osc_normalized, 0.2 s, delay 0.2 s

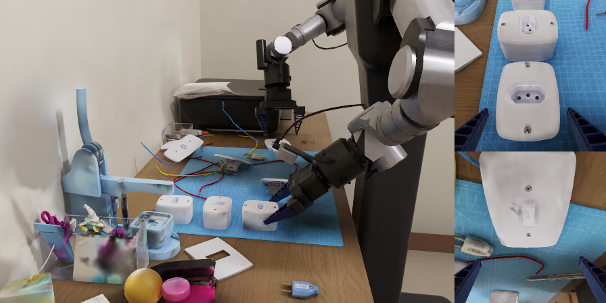R 244 -242 73, -9 34 -94, -97 -26 0, 102. L 251 267 38, 79 0 -61, 0 -100 0, 86. Camera 209 1135 481, 15 -93 -33, -99 -16 0

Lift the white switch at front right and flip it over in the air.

[0.004, -0.002, -0.044, -0.004, 0.010, -0.015, -1.00, -0.022, 0.002, 0.039, 0.000, 0.000, 0.000, -0.69]
